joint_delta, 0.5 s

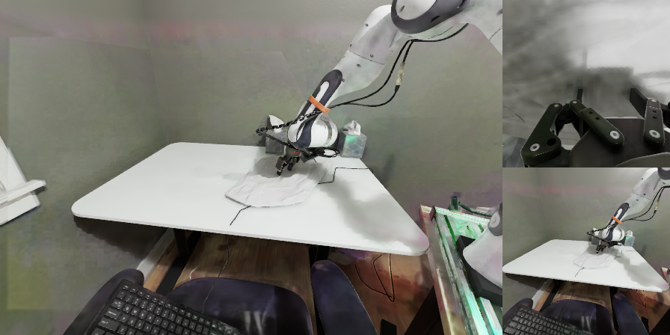R joints -26 43 3 -113 10 177 -17, 624 -265 18, 32 -9 -94, 29 96 0, 73. Camera 301 544 440, 48 -77 -42, -85 -53 1

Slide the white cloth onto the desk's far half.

R627507444503521516585499
